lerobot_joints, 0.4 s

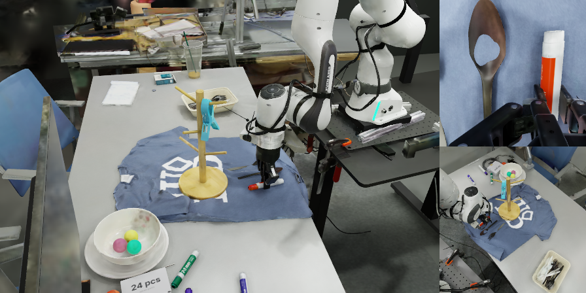R joints 19 37 0 -132 -2 169 22, 468 167 16, 0 0 -100, 1 100 0, 18. Camera 918 1086 892, -25 -78 -58, -95 30 0
{"j1.pos": 19.0, "j2.pos": 36.7, "j3.pos": 0.3, "j4.pos": -132.2, "j5.pos": -2.1, "j6.pos": 168.8, "j7.pos": 21.9, "grip.pos": 20}

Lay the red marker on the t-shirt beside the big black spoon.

{"j1.pos": 19.0, "j2.pos": 36.5, "j3.pos": 0.3, "j4.pos": -132.3, "j5.pos": -2.1, "j6.pos": 168.8, "j7.pos": 21.9, "grip.pos": 4}
